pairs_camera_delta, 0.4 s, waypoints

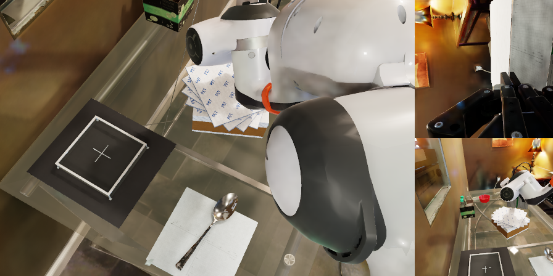R 243 -275 831, 78 -32 54, -30 56 77, 4. Camera 801, 6 -45 -89

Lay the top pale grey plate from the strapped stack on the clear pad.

position x=+1 y=-3 z=-22 rotation rx=+0.4 ry=+0.8 rz=-0.7 grip=-4
